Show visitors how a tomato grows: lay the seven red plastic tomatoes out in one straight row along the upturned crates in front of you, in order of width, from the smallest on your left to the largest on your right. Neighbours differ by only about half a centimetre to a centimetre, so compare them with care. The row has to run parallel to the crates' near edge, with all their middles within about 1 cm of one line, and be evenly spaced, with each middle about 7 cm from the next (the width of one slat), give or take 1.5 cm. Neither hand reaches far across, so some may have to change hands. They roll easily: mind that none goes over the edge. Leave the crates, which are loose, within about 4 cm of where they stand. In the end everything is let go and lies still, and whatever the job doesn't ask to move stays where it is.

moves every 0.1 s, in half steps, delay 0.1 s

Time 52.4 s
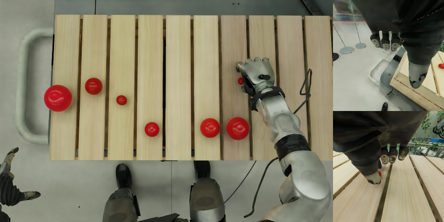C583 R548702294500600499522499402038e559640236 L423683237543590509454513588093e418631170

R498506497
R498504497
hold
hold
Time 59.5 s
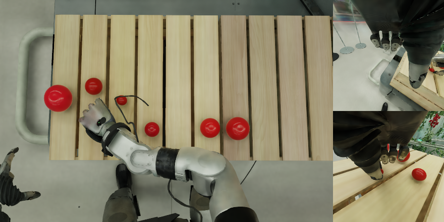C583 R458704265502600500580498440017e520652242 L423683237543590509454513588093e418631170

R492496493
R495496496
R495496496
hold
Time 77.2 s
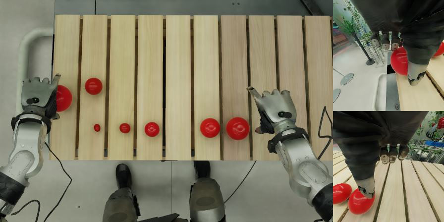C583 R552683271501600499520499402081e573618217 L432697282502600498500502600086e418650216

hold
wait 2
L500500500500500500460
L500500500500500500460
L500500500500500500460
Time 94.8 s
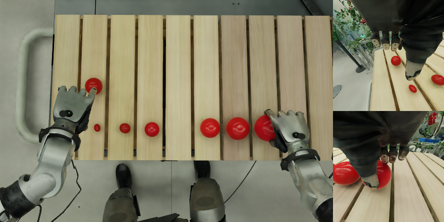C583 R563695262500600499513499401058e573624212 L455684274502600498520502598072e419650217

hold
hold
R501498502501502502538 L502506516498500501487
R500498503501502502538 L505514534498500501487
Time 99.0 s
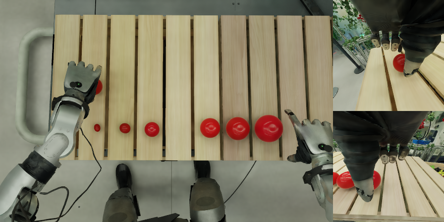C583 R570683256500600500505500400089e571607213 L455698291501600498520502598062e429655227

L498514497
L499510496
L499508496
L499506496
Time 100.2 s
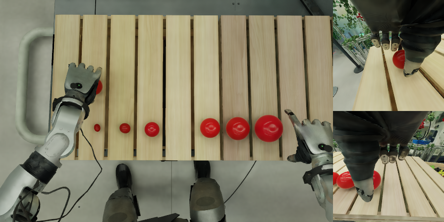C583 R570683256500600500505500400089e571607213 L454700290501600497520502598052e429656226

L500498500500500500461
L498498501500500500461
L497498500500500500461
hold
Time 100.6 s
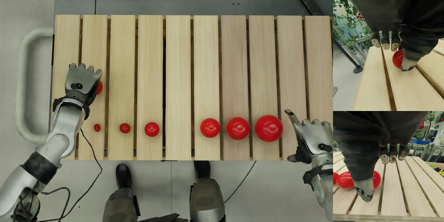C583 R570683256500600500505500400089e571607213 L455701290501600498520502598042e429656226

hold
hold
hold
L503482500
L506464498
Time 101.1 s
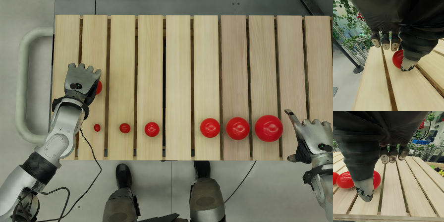C583 R570683256500600500505500400089e571607213 L454700290501600497520502598042e429655226

L527456490500506500490
L546456481502512499490
L563468474503518500490
L569478469503520500490
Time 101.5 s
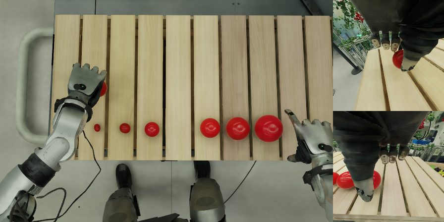C583 R570683256500600500505500400089e571607213 L460694288502600496525503597042e428654226

L574484468501520502490
L553488478501514502490
L552494477501514502490
L560496473503516500490
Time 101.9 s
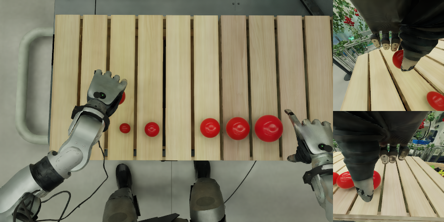C583 R570683256500600500505500400089e571607213 L471691283501600496535503594042e430656227

L575496467503520500490
L554498475503514500490
L552500477501514502490
L562500472501516502490
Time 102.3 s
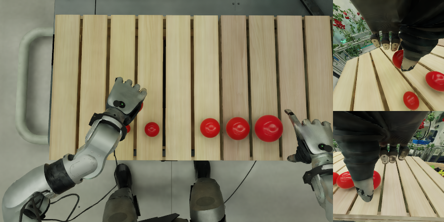C583 R570683256500600500505500400089e571607213 L481691278501600496544503590042e434658229

L577500466501522502490
L552500477504516502490
L551504475504514502490
L560508471503516500490
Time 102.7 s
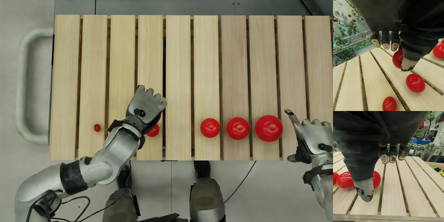C583 R570683256500600500505500400089e571607213 L492691273501600496553503585042e440659230

L571508468503518500490
L549510476501514502490
L539516479500512503490
L536520481501510502490
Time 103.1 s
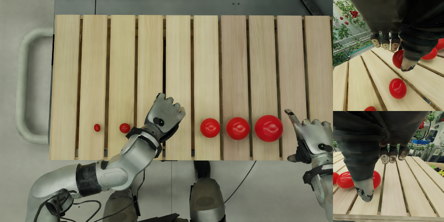C583 R570683256500600500505500400089e571607213 L502692268500600497561502579042e445661231

L540520480500512500490
L531516485501510502490
L519518489501506502490
L513520491
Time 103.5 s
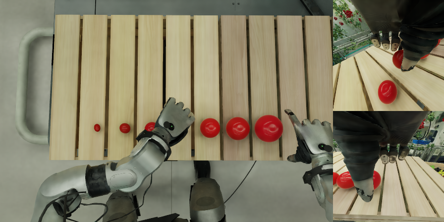C583 R570683256500600500505500400089e571607213 L507695266500600497564503576042e449662231

L510520493
L511512495
L508510494
L508510494
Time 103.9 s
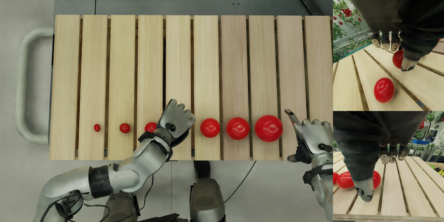C583 R570683256500600500505500400089e571607213 L507697266499600497564503576042e450663230

L508514494
L508514494
L510512493
L510508493
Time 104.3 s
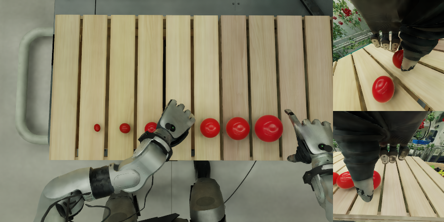C583 R570683256500600500505500400089e571607213 L507699266499600497564503577042e450664230

L508504491
L508502491
L508500491
L510500493
L510500493
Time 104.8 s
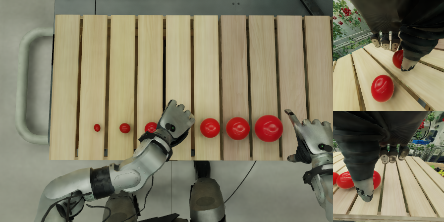C583 R570683256500600500505500400089e571607213 L507700266499600497564503576042e450664229

L506500495
L505500496
hold
hold
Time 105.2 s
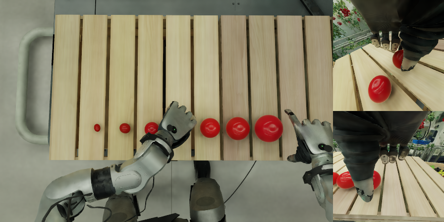C583 R570683256500600500505500400090e571607213 L508700265499600497565503576042e450664229

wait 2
L500498500500500500540
L500498500500500500540
L499454498500500500540
L497412500500500500520
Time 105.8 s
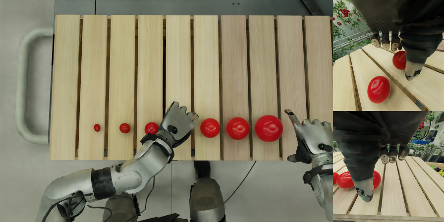C583 R570683256500600500505500400090e571607213 L508699265499600497566503575075e450663230

L495390496500500497511
L488400491500498497505
L486432488
L486460491
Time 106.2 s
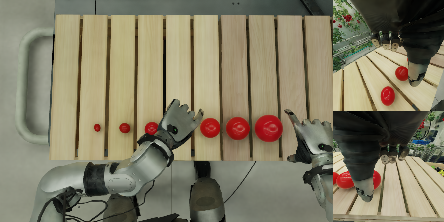C583 R570683256500600500505500400090e571607213 L508683264500600497567502575089e449659234

L484482492
L485490493
L486494495
L486498495
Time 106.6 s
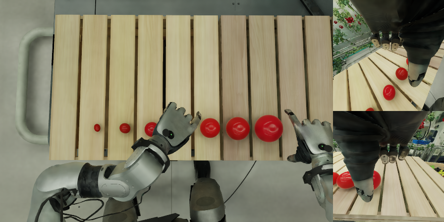C583 R570683256500600500505500400090e571607213 L506679261500600497566502575089e448659234

L488500494
L488500494
L488500494
L490500497
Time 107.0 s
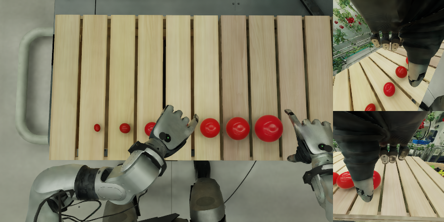C583 R570683256500600500505500400090e571607213 L505679260500600497566502575089e446659234

L494500499
L494502502
L494502502
L496502501
L497500502
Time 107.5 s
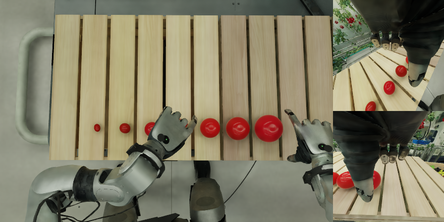C583 R570683256500600500505500400090e571607213 L504679259500600498566502575089e446659233

L497500502
hold
hold
hold
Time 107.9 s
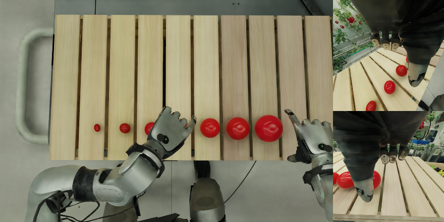C583 R570683256500600500505500400090e571607213 L504679259500600497566502575089e446659233

hold
hold
hold
hold
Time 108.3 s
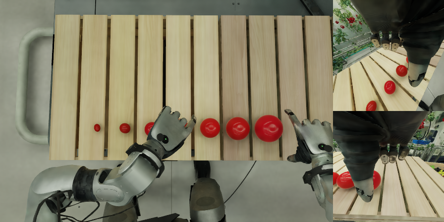C583 R570683256500600500505500400090e571607213 L504679260500600498566502575089e446659233

hold
hold
hold
hold
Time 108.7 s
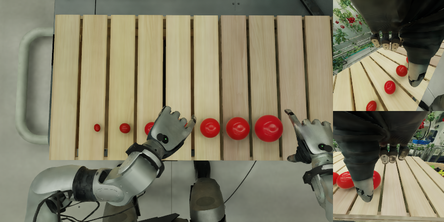C583 R570683256500600500505500400090e571607213 L504679260500600498566502575089e446659233

hold
hold
hold
hold
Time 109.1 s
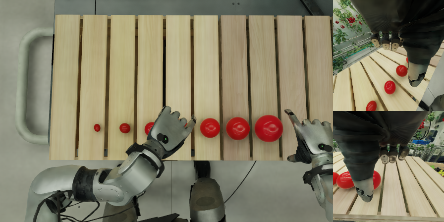C583 R570683256500600500505500400090e571607213 L504679260500600498566502575089e446659233

done
